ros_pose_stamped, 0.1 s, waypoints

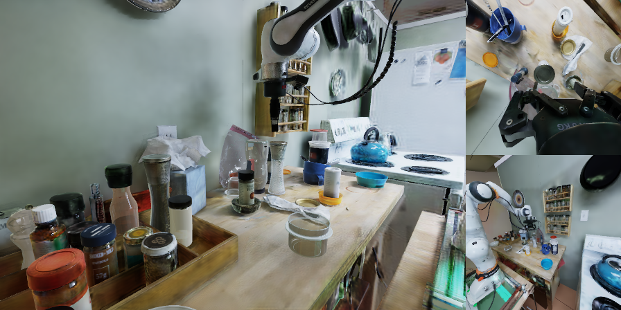R 544 35 230, -2 -2 -100, -56 83 0, 87. Camera 79 723 301, 68 -70 -19, -72 -70 0
pose: {position: {x: 0.5440, y: 0.0352, z: 0.2302}, orientation: {x: 0.291, y: -0.956, z: 0.006, w: 0.012}}
gripper: {position: 0.0872}

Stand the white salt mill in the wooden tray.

pose: {position: {x: 0.5488, y: 0.0204, z: 0.2285}, orientation: {x: 0.307, y: -0.952, z: -0.001, w: 0.000}}
gripper: {position: 0.0869}
